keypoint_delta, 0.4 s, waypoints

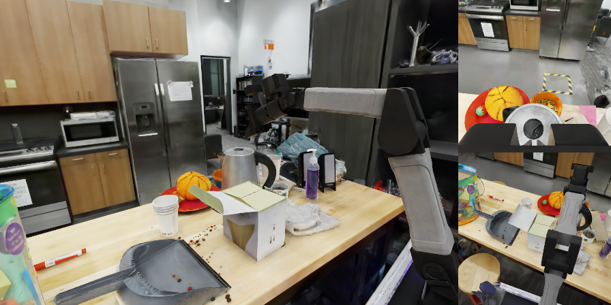R 61 168 787, -57 39 72, 78 0 63, 6. Camera 449, -1 27 96, 100 4 0

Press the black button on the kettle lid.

R490525515496507493503507499
